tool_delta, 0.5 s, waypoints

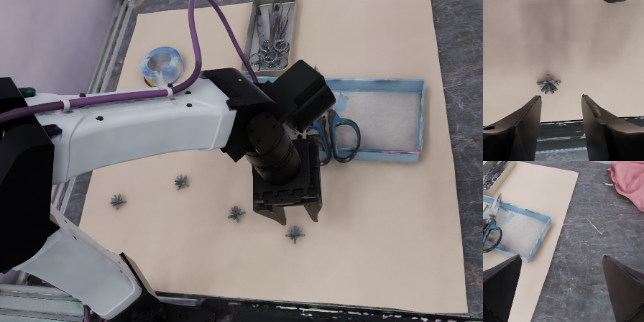R 205 470 316, -16 19 97, 99 0 16, 87. L -75 654 301, 10 99 9, 99 -10 -6, 40. Camera 703, -20 84 51, 97 23 0

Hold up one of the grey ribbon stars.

R500500500 L499498500501499501499
